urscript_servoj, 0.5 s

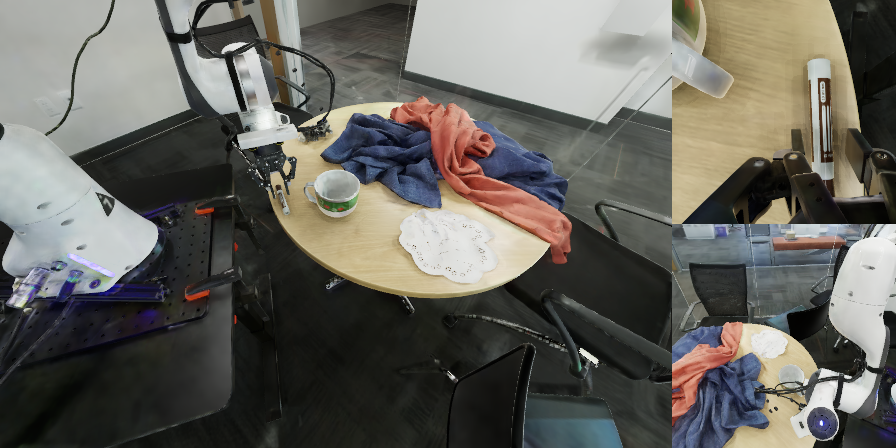R joints 1 39 30 -139 -71 136 0, 322 167 28, 4 -42 -90, -100 -6 -2, 36. Camera 343 -359 507, 17 60 -78, 96 -28 -1
servoj([0.0132, 0.6735, 0.5207, -2.4261, -1.2393, 2.3657, 0.0043])
rq_move(150)

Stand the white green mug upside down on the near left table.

servoj([-0.2754, 0.4948, 0.6296, -2.5296, -0.7990, 2.5743, 0.2048])
rq_move(127)
